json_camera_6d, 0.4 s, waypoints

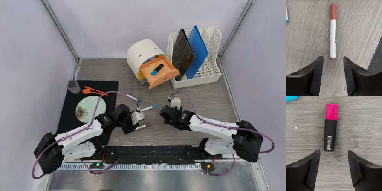R 171 136 952, 1 -16 99, 100 -7 -2, 54. L -60 184 935, 62 20 75, 33 81 -49, 38. Camera 963, -3 -50 -87
{"right": {"position": [0.171, 0.136, 0.952], "rotation": [-0.070, -0.984, -0.164, 0.998, -0.068, -0.017], "gripper": 0.054}, "left": {"position": [-0.060, 0.184, 0.935], "rotation": [0.707, -0.557, -0.436, 0.332, 0.806, -0.491], "gripper": 0.038}}

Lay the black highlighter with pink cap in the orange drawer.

{"right": {"position": [0.155, 0.132, 0.976], "rotation": [-0.031, -0.986, -0.166, 0.999, -0.028, -0.021], "gripper": 0.056}, "left": {"position": [-0.046, 0.185, 0.948], "rotation": [0.700, -0.557, -0.447, 0.337, 0.809, -0.481], "gripper": 0.039}}
